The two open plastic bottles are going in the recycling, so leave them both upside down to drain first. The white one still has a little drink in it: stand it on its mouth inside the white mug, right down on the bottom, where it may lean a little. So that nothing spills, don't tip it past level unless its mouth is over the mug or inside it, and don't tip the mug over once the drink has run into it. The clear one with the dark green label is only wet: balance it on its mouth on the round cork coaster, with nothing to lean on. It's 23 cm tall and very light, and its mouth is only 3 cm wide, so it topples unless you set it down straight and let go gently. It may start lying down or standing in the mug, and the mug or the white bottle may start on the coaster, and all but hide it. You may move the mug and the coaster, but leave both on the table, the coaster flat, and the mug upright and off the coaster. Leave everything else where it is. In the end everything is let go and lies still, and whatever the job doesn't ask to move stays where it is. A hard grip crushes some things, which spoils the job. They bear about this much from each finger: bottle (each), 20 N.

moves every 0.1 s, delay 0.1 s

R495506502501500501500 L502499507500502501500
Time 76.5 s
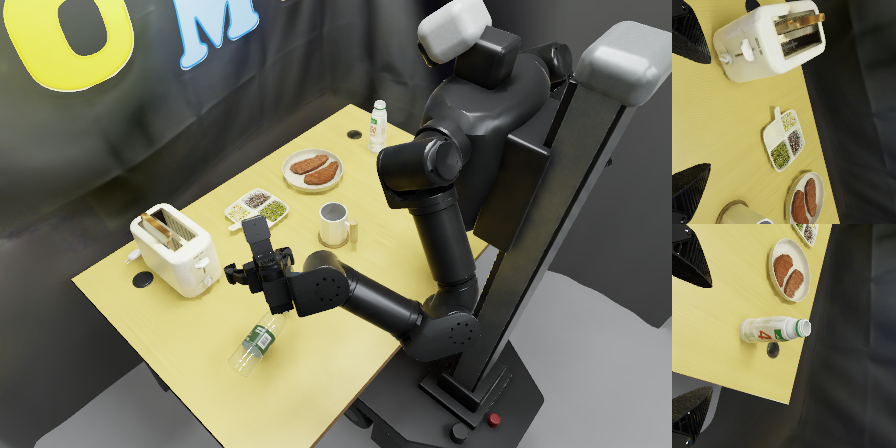C548 R600716586421557524530501595093e662699490 L458717425469558575592498539093e560699373

R489512504502499502500 L505499514499504501500
R480524507502498505500 L511499524498509503500
R474532509503498507500e498501499 L515499529497513504500e496488483
R467544510503499511500e496502500 L522502532495520505500e490482474
R465552509503499511500 L527506531492526505500
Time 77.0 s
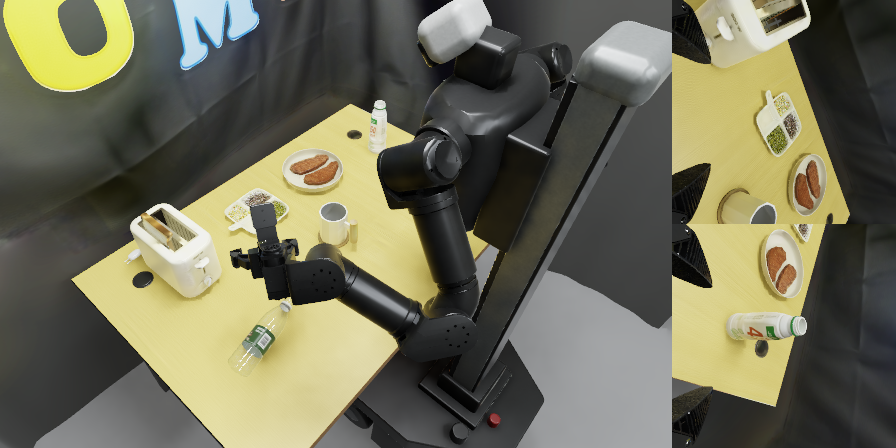C548 R591725591416548526528497596093e658701490 L463717435477559578597504525093e558696370

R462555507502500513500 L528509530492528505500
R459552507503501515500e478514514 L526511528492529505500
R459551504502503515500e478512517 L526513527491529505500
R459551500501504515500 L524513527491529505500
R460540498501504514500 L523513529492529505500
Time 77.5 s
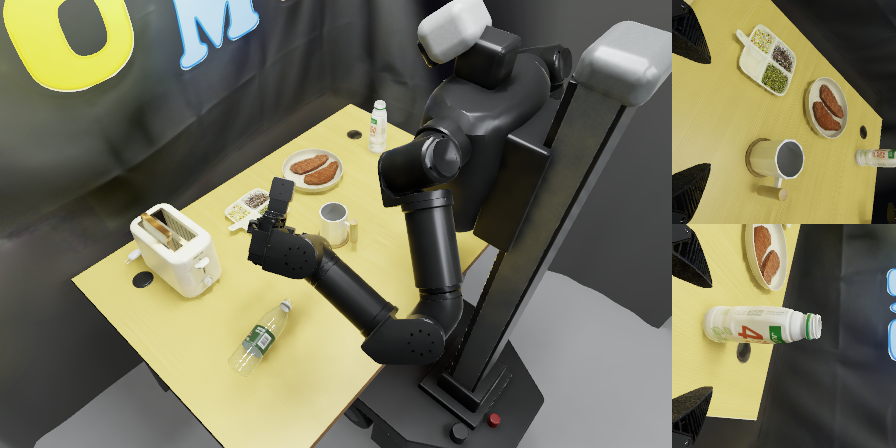C548 R572750594408524531531496595093e649707495 L476721450509569572596514474093e543689361

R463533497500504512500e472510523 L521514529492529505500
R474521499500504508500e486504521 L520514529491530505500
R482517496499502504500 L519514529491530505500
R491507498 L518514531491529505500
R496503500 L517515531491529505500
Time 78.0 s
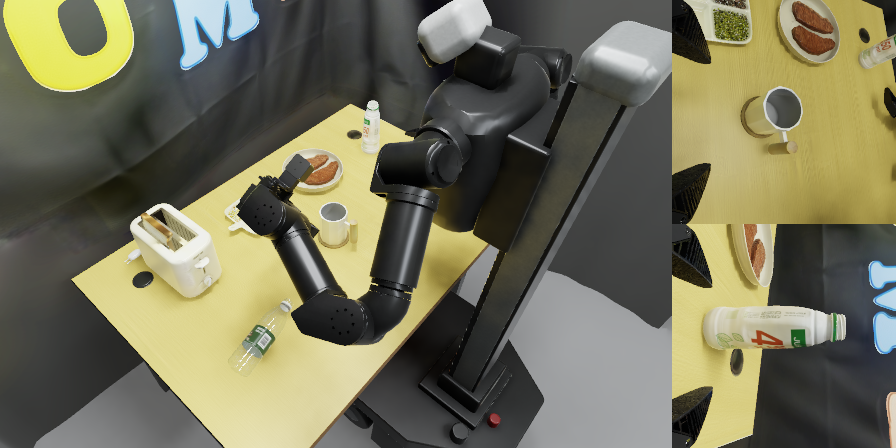C548 R559762593407509537537500593093e638711503 L486727465534580549568515429093e515683363

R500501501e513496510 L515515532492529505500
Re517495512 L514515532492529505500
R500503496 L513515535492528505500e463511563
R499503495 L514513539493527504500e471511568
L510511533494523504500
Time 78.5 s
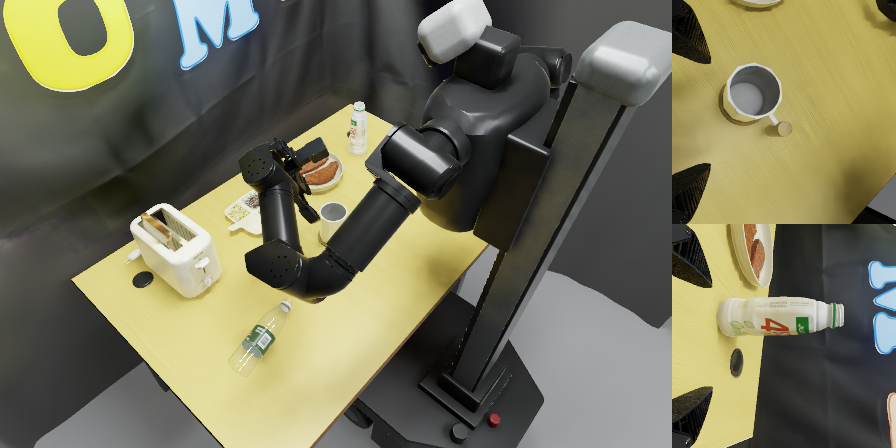C548 R558762593407509537537500593093e641710505 L494735482544589513519505402093e490682388

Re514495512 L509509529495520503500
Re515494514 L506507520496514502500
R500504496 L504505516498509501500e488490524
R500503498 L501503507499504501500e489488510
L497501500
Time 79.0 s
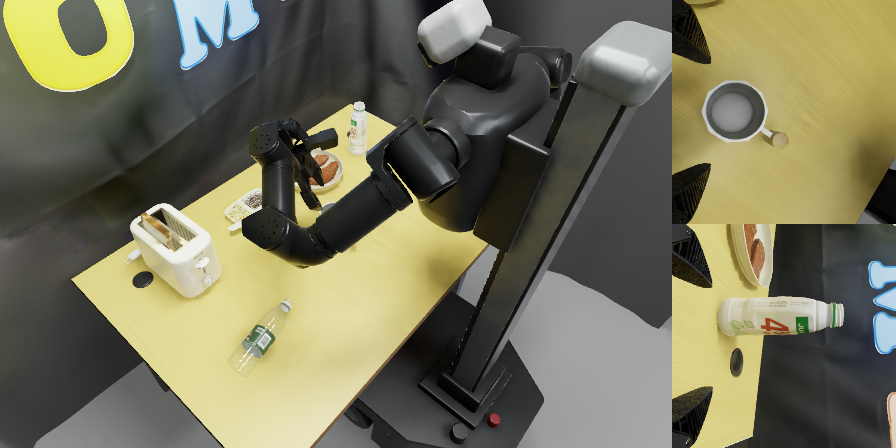C548 R558762593407509537537500593093e644709507 L498738492542591499496500400093e484684407

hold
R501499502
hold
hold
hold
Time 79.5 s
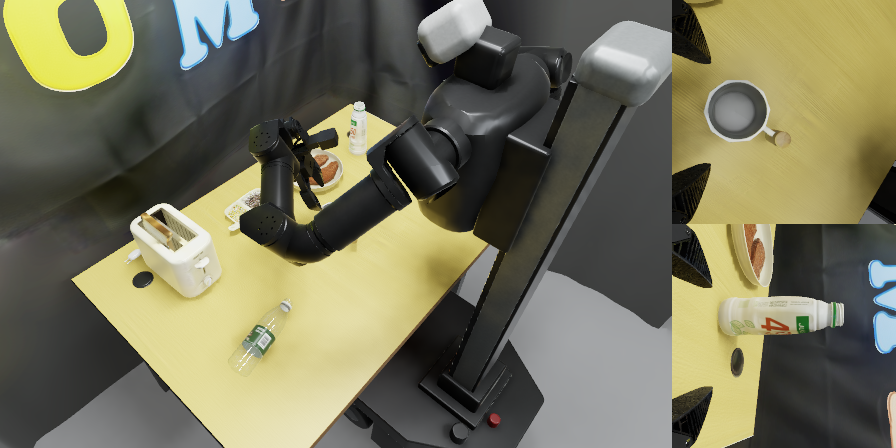C548 R558762593407509537537500593093e644709508 L497739492542591498496500400093e483683408

hold
R493502497 L502508501
R485504493 L505516502500499500500
R469506493 L513529501500498499500
R458507497e480504513 L518538500500497499500e502502498
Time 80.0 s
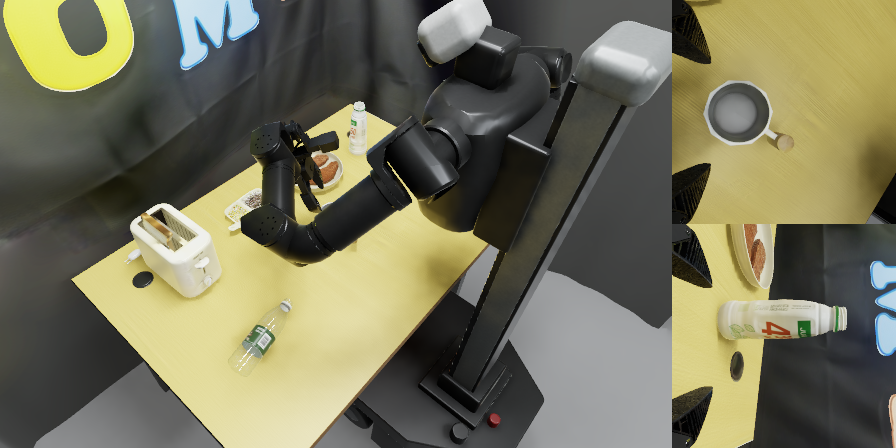C548 R553764592408510537537500593093e640709509 L498744493541591500498501400093e484684408

R452506503499500501495e475504520 L519539499e501501499
R453506505500499501495 L515534496
R457504509500499501495 L512525498
R460503511500499500490 L513520499
R466501512500500500490 L507511500500501499495
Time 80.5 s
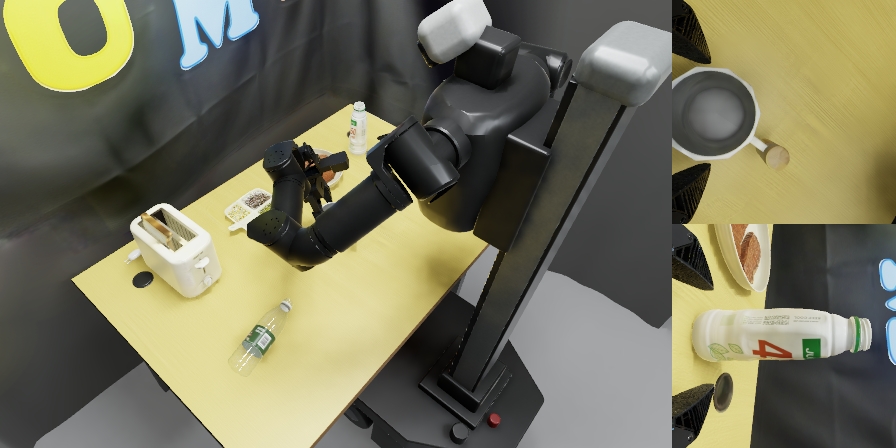C548 R532767595407509537537500593087e627710517 L505759493541591500500500400093e486686407

R469501511500500501490 L505504500500501499495
R476502508500500501494e476495521 L502500500500500499495
R479501507e481494519 L502500501500500500490e495495501
R489502503500499499490 L502500501500500500490e495494501
R495500501500500499495 L501500500500501500490
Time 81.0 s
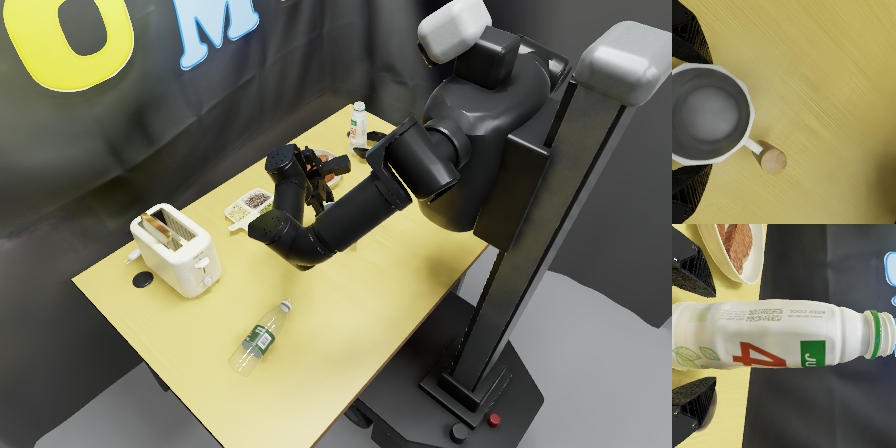C548 R521767599407508537537500593076e616709525 L506761492542591499499500400082e486686408

R499501500500500499490 L502500500500500499490
R499500499500499500490 L502500500500500499490
R499500499500499500490 L501494500500500500495
R499500500500500500490 L499487500500500500495
R499500500500500500490 L499478501500500500495
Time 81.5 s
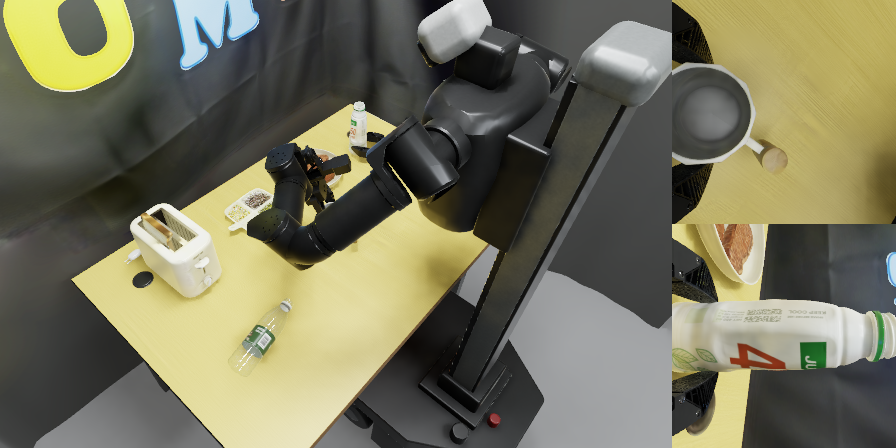C548 R521768599407509537537500593063e617709525 L507759492542591499499499400080e485685408

R499500500500500500490 L498473502501500500505
R500491500500500500490e521500500 L499476502e491487498
R501481499500500500495e536501497 L499482501e491487498
R500467494501498500495 L499491500
R499460494500499501495 L500497500
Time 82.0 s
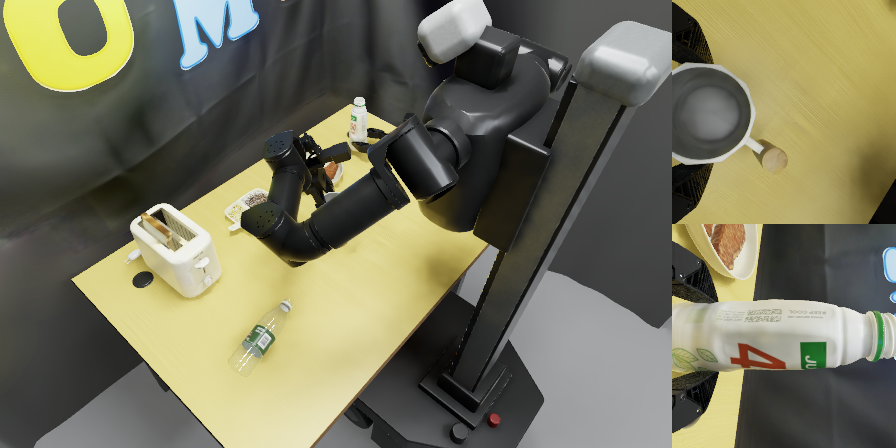C548 R521762599408510537538501593061e626708525 L506749492543591500499500400080e482681406

R500462497501499501505
R500472498
R501487500 Le495493501
R501494501 Le495493501
R502499501
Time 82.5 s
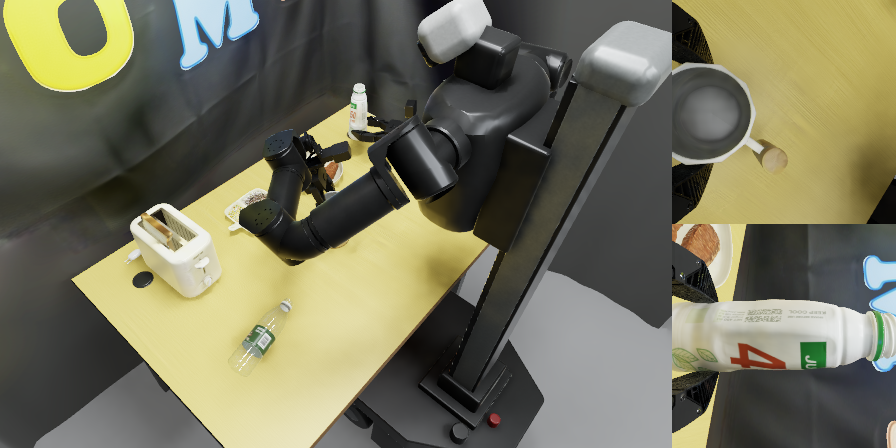C548 R521750598407509536536500593061e637707523 L506749492542591500499500400080e481680406

R501499502
R501499502
R501499502
R501500502
hold
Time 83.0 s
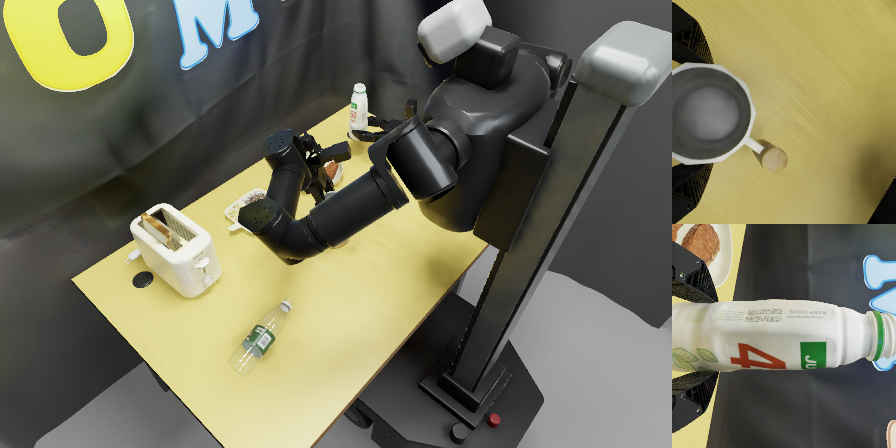C548 R521750598407509536537500593061e638707523 L506749492543591499499500400080e481679407

hold
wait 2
L505501506500498500500
L509502511499496500500
L518504522499493499500
L523505529500490498500
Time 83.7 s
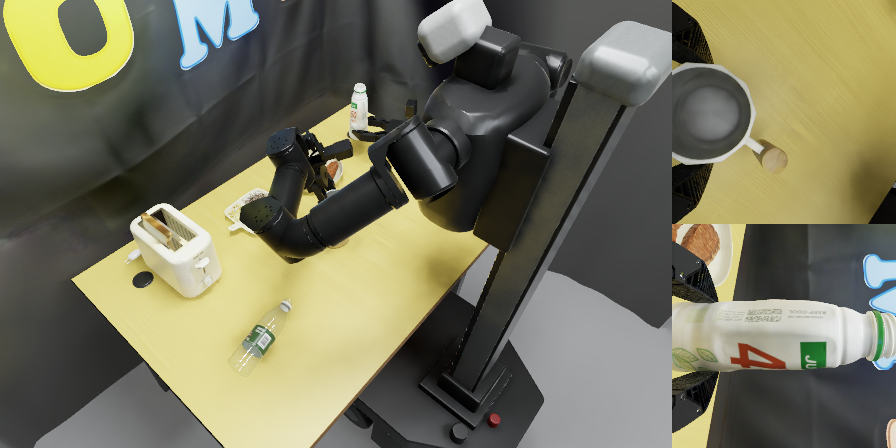C548 R521750599407509537537500593061e638707523 L509750497542591501506499400080e482681411

L532503538500487498500
L536501543499484498500
L540498547500483499500
L540499546500483500500
L543501544501483500500
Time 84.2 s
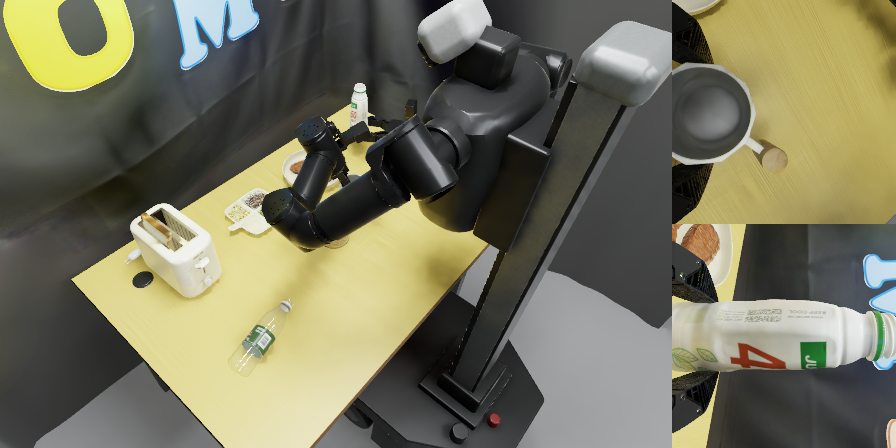C548 R521750599407509537537500593061e638707523 L524751518541590514536498407080e490690425

L544503542501483500500
L542508536501485500500
L538511532500487501500
L527516520499491501500
L520517513500495500500
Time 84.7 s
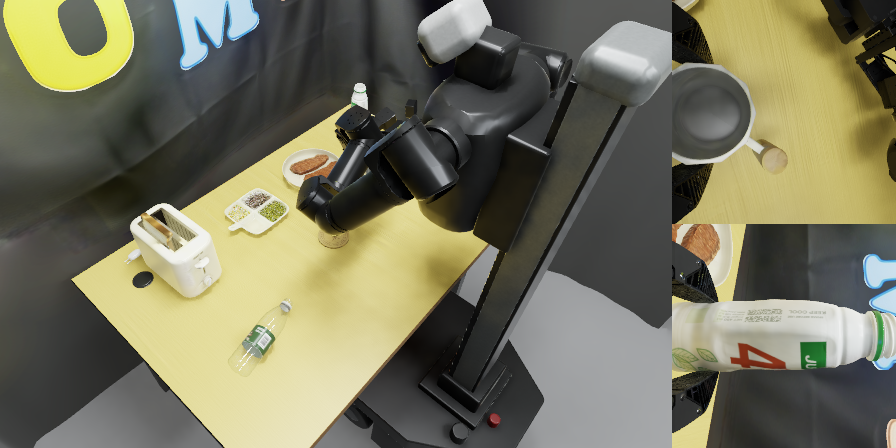C548 R521750599407509537537500593061e638707523 L542754536534591525559500419080e503697441

L508518505500497500500
L504515501
L501512500
L501510500
L501506500
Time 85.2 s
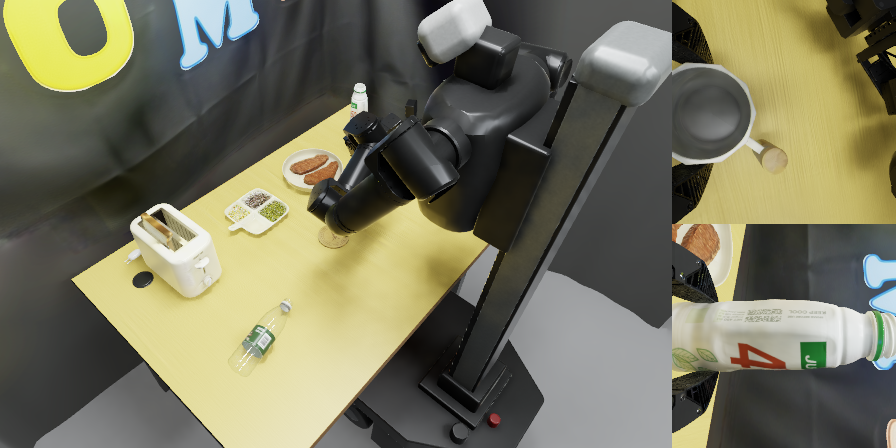C548 R521750599407509537537500593061e638707523 L543761537533591526561500421080e508699442

L501502501
L501500501500500500514
hold
L501500500500500500507
hold
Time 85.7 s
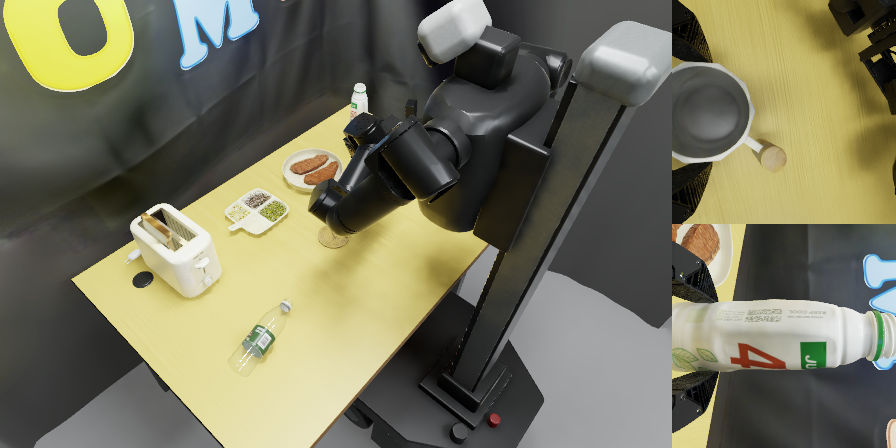C548 R521750599407509537537500593061e638707523 L544762537533591526561500421089e509699442

Le495496502
Le494496502
L497500500
hold
hold
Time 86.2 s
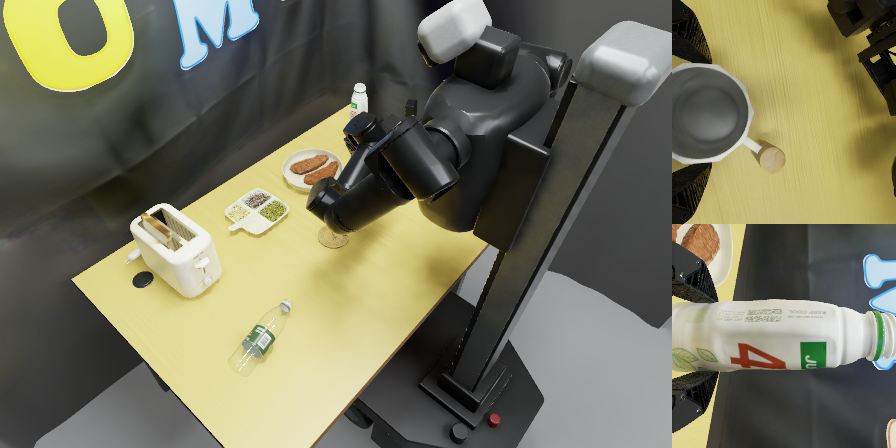C548 R521750599407509537537500593061e638707523 L544762537533591526561500421089e508699443

hold
hold
hold
hold
hold
L498492498
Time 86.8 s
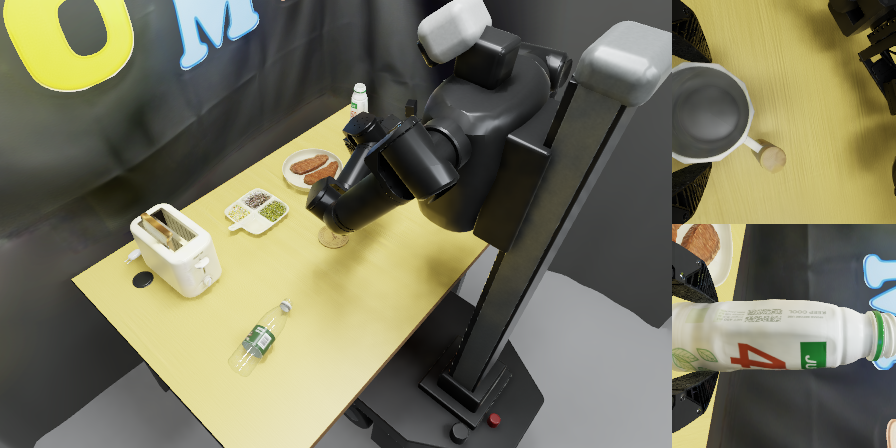C548 R521750599407509537537500593061e638707523 L544762537533591526561500421089e506698443

L495485496
L491470493
L487460490
L484457490
L483459490501499500500
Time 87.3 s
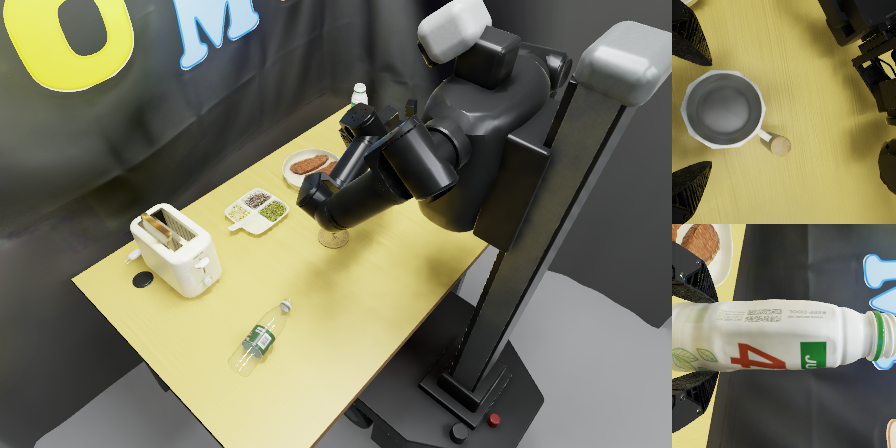C548 R521750599407509537537500593061e638707523 L540750533534591525561499421089e501695441

L481472482501497499500
L478484475502496498500
L473497460501494497500
L468501451501493497500
L465503446501493497500
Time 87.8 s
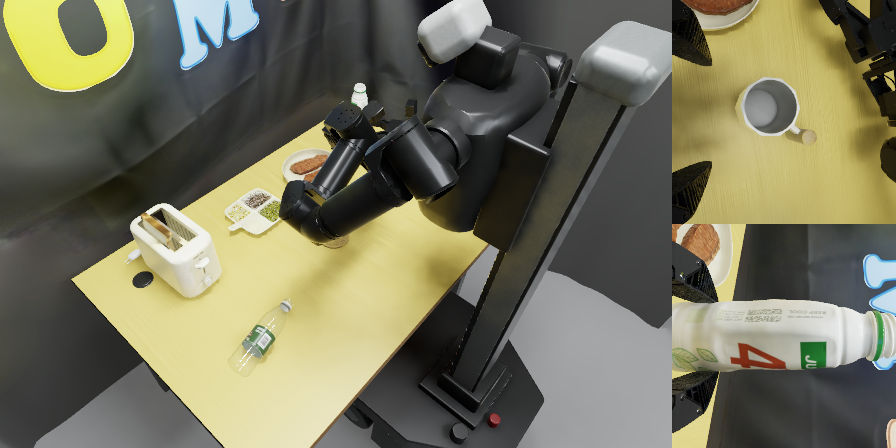C548 R521750599407509537537500593061e638707523 L526741517534589530567499426089e493692423

L463503446500493497500
L462504445500493497500
L461504445501493498500e513491428
L461506442500493499500e517486430
L463507441499493498500
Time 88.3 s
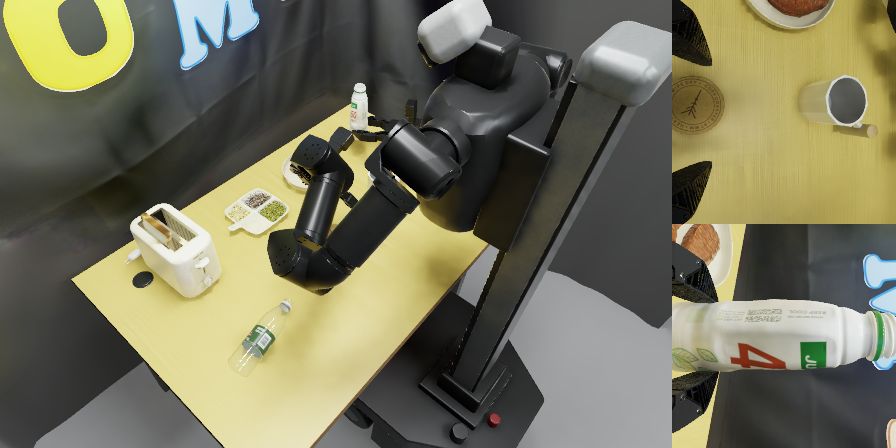C548 R521750599407509537537500593061e638707523 L510742493535587534574497433089e494689392

L462506442499493499500
L460507441499493500500
L460509440499494501500
L461509438498494501500
L463509437498495501500
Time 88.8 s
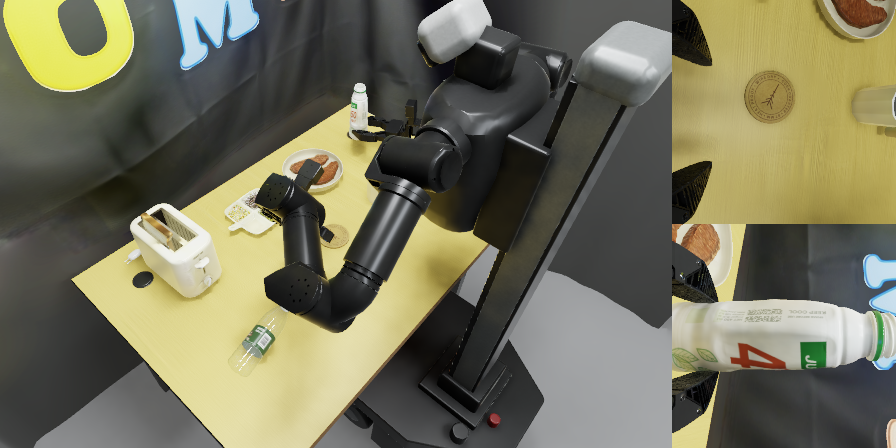C548 R521750599407509537537500593061e638707523 L492745465533587538580496440089e503676365

L463510437498495501500
L464511437498495501500
L465510437498495501500
L467510437498495502500
L467510436498495502500
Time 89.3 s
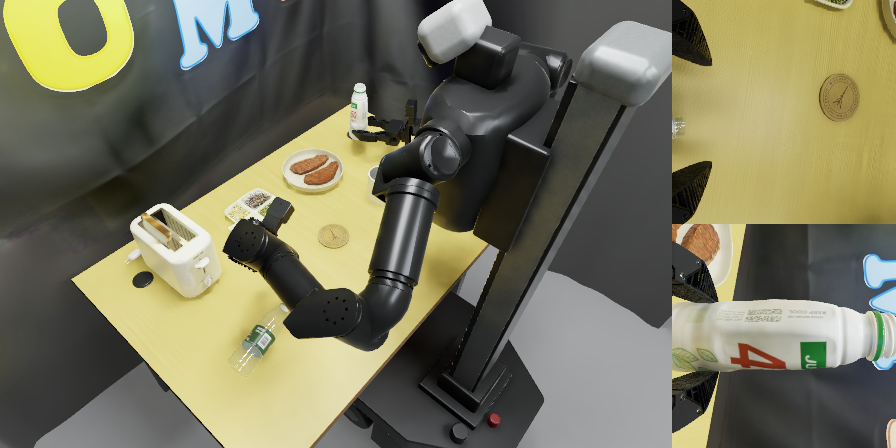C548 R521750599407509537537500593061e638707523 L473750432528588538584497445089e517670353

L470510436498496502500
L470510437498497503500
L476509445498497503500
L480508452498497502500
L487505466
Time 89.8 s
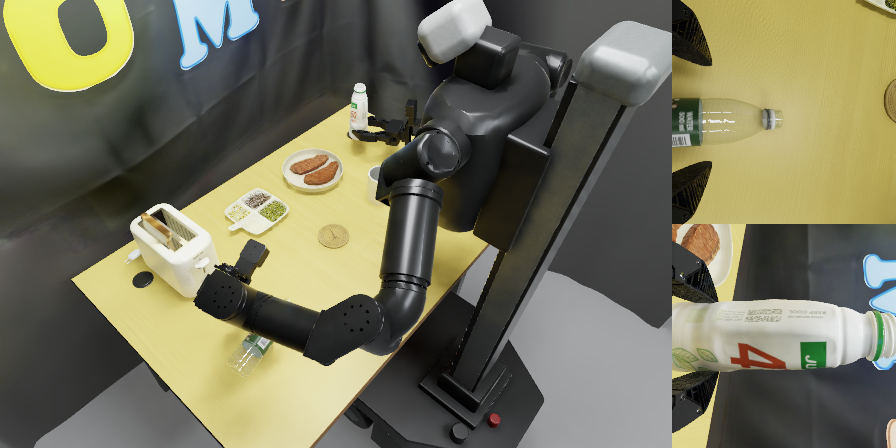C548 R521750599407509537537500593061e638707523 L460754405523590537586500448089e521669350

L491504476
L495501490
L498500496
hold
hold
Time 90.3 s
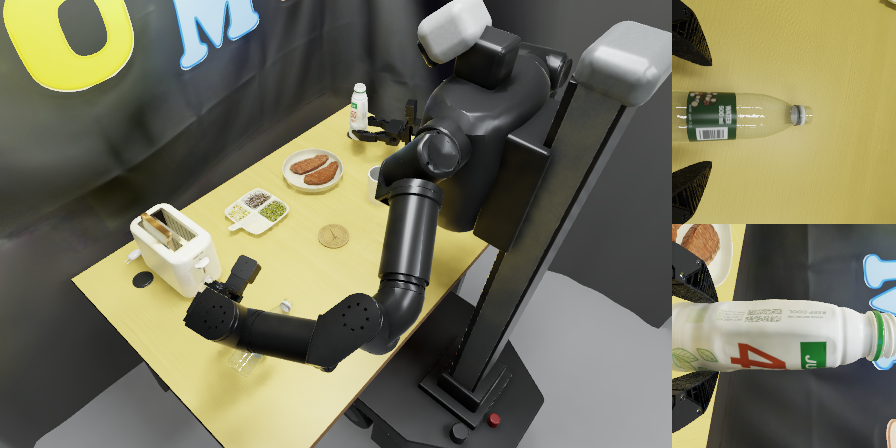C548 R521750599407509537537500593061e638707523 L458755399522590536586499449089e521669351

hold
R502499497504500499500 L502506502
R504498495508499497500 L505513505
R507498490514497494500 L509524509500499501495
R509494487519496493500 L511532512500499501495
R511492484525494491500 L512533513500500499495
R513492482529493490500 L509530512500500499490
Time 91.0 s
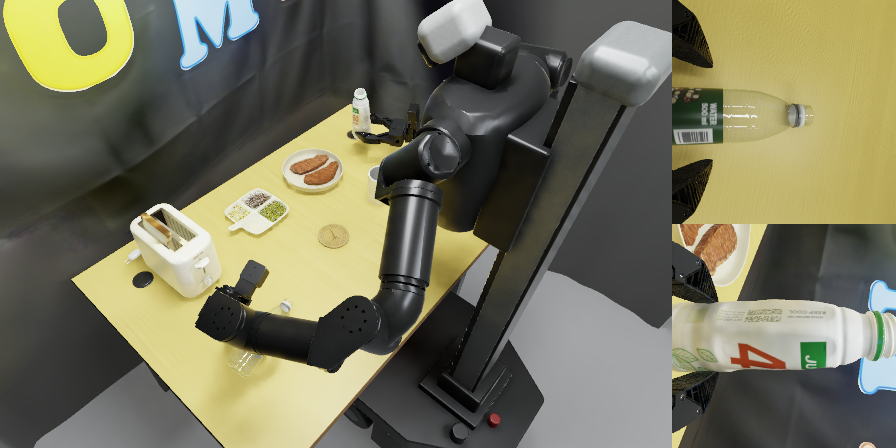C548 R524748595407508535532474591061e642705524 L461765403521591537587501450086e521672352

R513491483531493490500 L506523508499500500491
R513491482531492491500 L506517506499500500493
R514491483532491493500 L503510503500499499490
R515494484532491493500e514492503 L502505501500499499490
R515499483531491494500e512493502 L500501500500500500490
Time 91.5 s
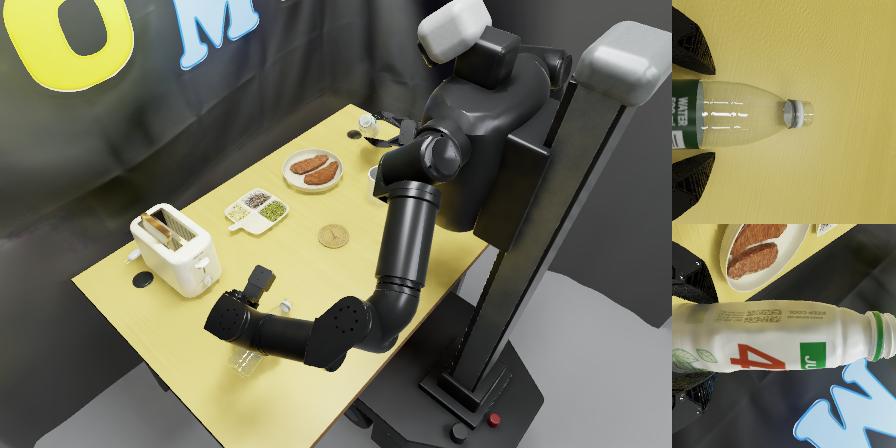C548 R530743586403506525512424564061e652700528 L463773406521591536587500450073e520675354

R516499483531492496500 L501501500500500500490
R515503485526493497500 L501501501500500500490
R513505485521493498500 L501501500500500500490
R509504489515495499500 L501501500500500500490
R506503492510497500500 L501501500500500500490
